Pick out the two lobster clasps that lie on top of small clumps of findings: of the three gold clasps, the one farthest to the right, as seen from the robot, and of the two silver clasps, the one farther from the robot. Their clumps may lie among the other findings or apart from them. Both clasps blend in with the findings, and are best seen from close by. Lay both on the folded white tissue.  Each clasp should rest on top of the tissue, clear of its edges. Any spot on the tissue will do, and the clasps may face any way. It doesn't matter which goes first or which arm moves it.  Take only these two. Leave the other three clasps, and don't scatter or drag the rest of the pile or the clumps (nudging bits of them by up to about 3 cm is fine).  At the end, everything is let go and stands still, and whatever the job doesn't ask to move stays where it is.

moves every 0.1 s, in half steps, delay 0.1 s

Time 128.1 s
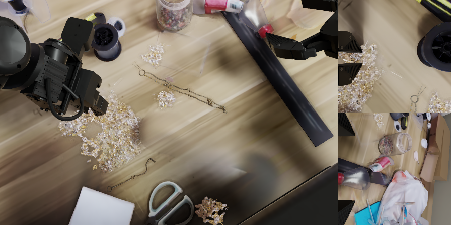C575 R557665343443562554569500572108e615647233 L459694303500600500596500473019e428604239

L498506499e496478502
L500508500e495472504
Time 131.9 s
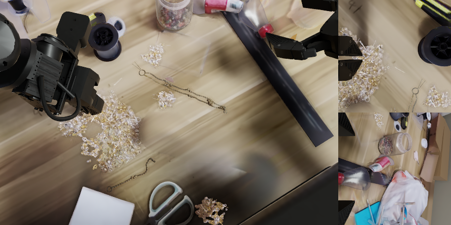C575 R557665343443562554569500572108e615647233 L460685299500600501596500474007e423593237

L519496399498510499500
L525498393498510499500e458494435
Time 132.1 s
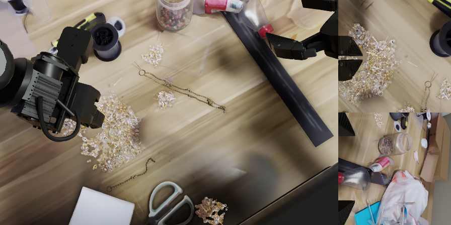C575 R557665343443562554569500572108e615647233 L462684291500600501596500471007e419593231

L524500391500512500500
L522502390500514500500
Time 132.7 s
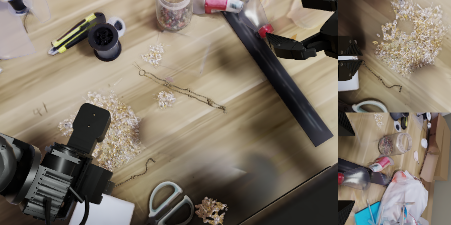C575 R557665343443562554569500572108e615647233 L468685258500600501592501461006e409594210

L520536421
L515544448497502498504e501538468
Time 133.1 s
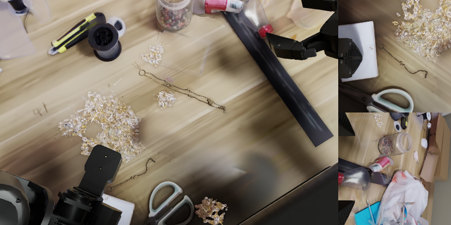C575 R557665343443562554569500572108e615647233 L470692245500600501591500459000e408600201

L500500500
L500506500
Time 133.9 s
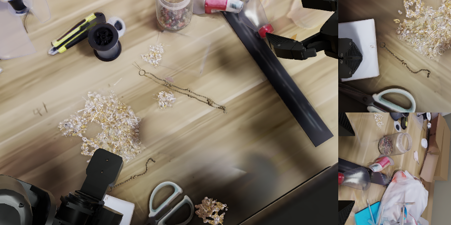C575 R557665343443562554569500572108e615647233 L471693244500600501591500459002e408601201

L487492537498490499514
L486496543500488500506
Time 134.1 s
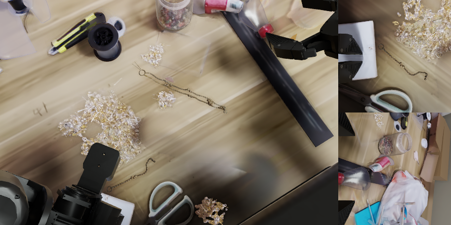C575 R557665343443562554569500572108e615647233 L470692247501600499592499462014e408600202

L490506532500492500500
L493514519499494502500
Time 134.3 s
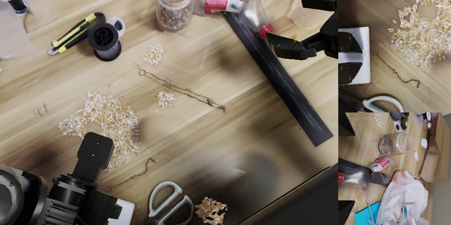C575 R557665343443562554569500572108e615647233 L469692251501600499594499465017e408600204

L498510508
L500504500
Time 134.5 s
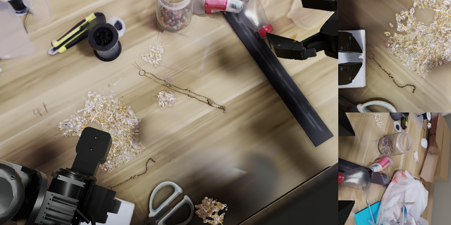C575 R557665343443562554569500572108e615647233 L468693252501600499594499467018e408600205

hold
hold
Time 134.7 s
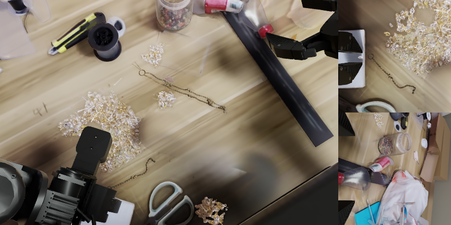C575 R557665343443562554569500572108e615647233 L468693252501600499595499468018e408600205

L500504500
L500506500
L502508501
L503508499
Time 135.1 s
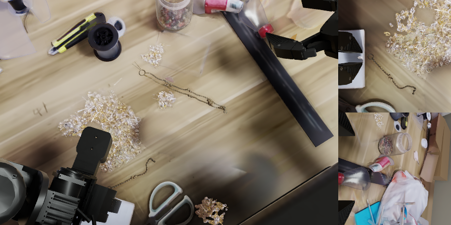C575 R557665343443562554569500572108e615647233 L468694252500600499595499468018e409601205

L501506498
L500504500
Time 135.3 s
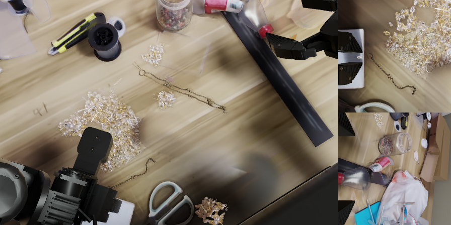C575 R557665343443562554569500572108e615647233 L468695252500600499595499468018e409601205

L500504500
L500504500
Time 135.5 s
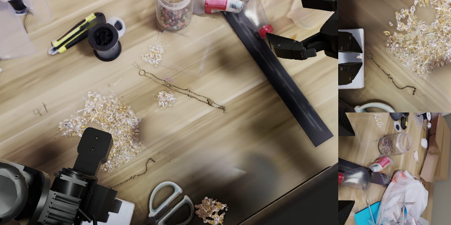C575 R557665343443562554569500572108e615647233 L468695252500600499595499468018e409601205

L500504500
L500506500
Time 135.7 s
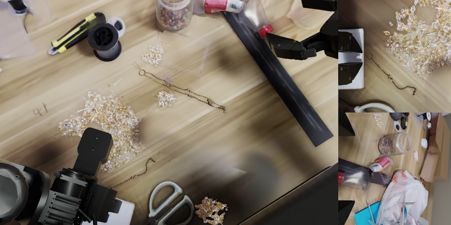C575 R557665343443562554569500572108e615647233 L468695252500600499595499468018e409601205

L500500500
L500500500
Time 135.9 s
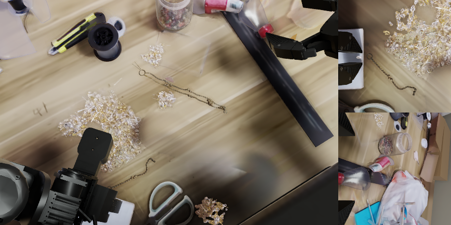C575 R557665343443562554569500572108e615647233 L468695252501600499595499467018e409601205

hold
hold
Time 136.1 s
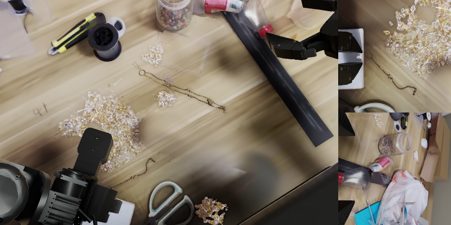C575 R557665343443562554569500572108e615647233 L468695252501600499595499468018e409601205

hold
L500500500500500500494
L500500500500500500494
L500500500500500500491
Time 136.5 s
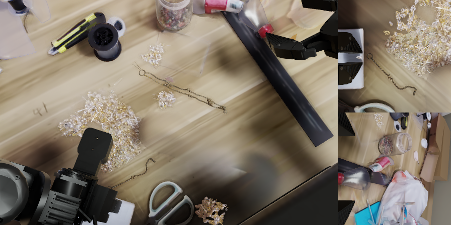C575 R557665343443562554569500572108e615647233 L468695252501600499595499468015e409601205

L500500500500500500492
L500500500500500500493
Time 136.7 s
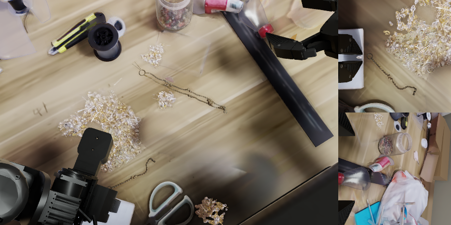C575 R557665343443562554569500572108e615647233 L468695252501600499595499468009e409601205

L500500500500500500495
hold
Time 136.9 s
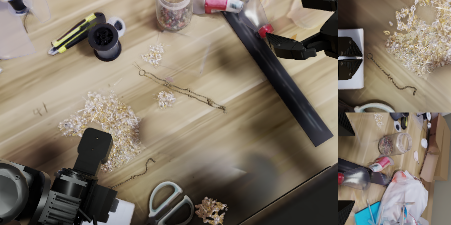C575 R557665343443562554569500572108e615647233 L468695252501600499595499468004e409601205

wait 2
L500496500500500500504
L500490500
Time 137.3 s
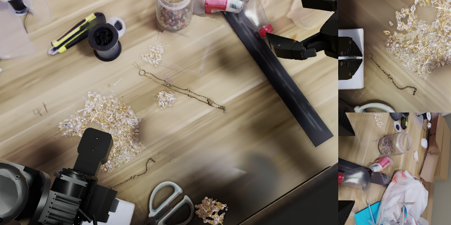C575 R557665343443562554569500572108e615647233 L468695252501600499595499468004e409601205

L499482502
L499478502
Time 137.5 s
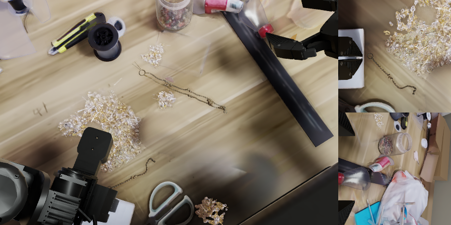C575 R557665343443562554569500572108e615647233 L468694252501600498595499468004e409601205

L497486501
L497494501
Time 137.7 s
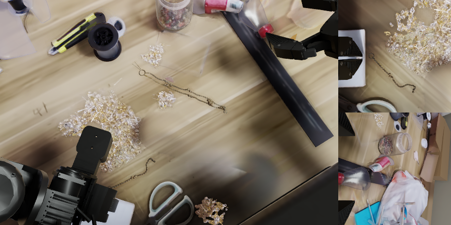C575 R557665343443562554569500572108e615647233 L468692252501600498595499468004e408600205

hold
hold
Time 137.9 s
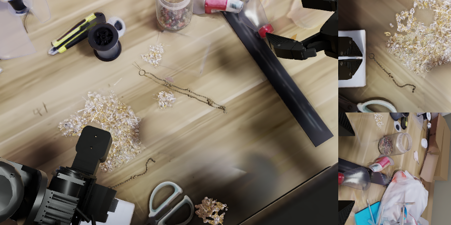C575 R557665343443562554569500572108e615647233 L468692252501600498595499468004e408600205

hold
L503500483
L507500469
L508502472
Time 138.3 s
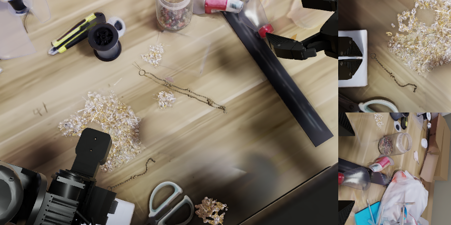C575 R557665343443562554569500572108e615647233 L468692250500600499595499468004e408600204

L506504478
L505506480
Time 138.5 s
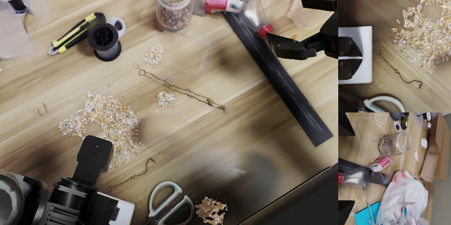C575 R557665343443562554569500572108e615647233 L469692248500600499595499467004e408600202

L505506480
L506506483
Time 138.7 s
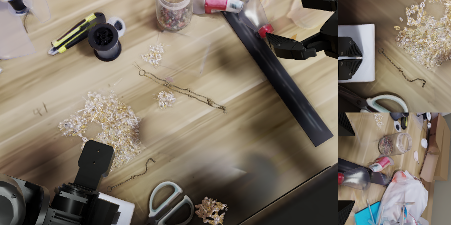C575 R557665343443562554569500572108e615647233 L470692246500600499595499467004e408600200

L505506484
L504508486
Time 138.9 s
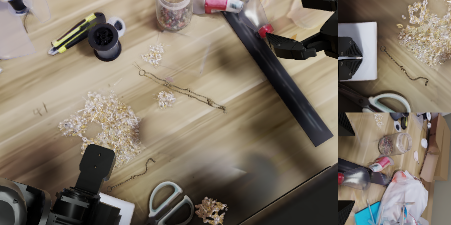C575 R557665343443562554569500572108e615647233 L470693245500600499595499467004e407601199

L502512489
L502510492
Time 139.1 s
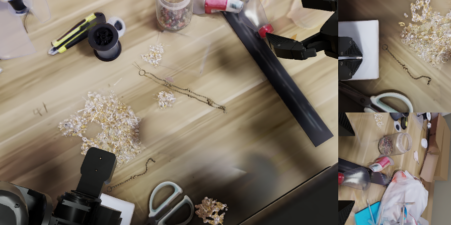C575 R557665343443562554569500572108e615647233 L470694244500600499595499467004e407601199

L503506495
hold
